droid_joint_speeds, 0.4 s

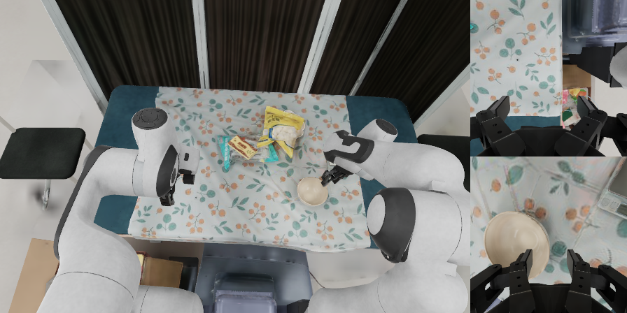R joints -13 11 4 -137 17 139 -91, 469 -291 91, -9 22 -97, 39 -89 -24, 44. L joints -1 -39 0 -153 0 112 46, 325 241 295, -4 1 -100, -100 4 4, 85. Camera -20 57 1113, 49 1 -87, 4 -100 1

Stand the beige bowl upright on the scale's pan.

[0.00, 0.08, 0.03, 0.00, 0.02, 0.08, 0.00, 0.48, 0.00, 0.00, 0.00, 0.00, 0.00, 0.00, 0.00, 0.00]
